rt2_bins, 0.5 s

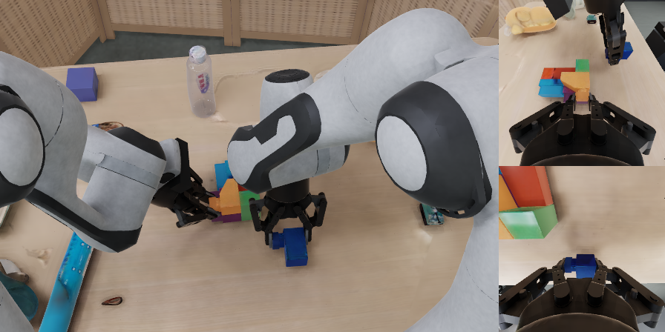R 337 -97 49, -39 1 -92, -4 -100 1, 55. L 423 40 49, 0 -65 -76, -100 1 -1, 23. Camera -152 37 1078, 53 -7 -84, -13 -99 0

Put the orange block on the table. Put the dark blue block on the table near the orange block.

0 128 128 126 128 128 127 211 128 128 128 128 128 128 255
